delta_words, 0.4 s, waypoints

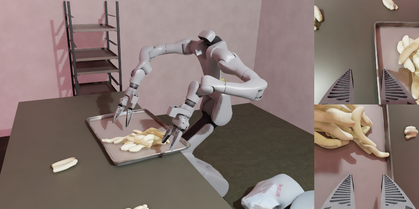R -234 747 1697, -33 88 -33, -83 -44 -34, 84. L 57 731 1380, -46 86 -22, -43 0 90, 82. Camera 827, 0 34 94, 100 0 0

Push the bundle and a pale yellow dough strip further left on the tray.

R right 14 up 31 away 42 tipnear 2 cw 1 open 36 L right 21 up 20 away 6 tipright 1 open 38
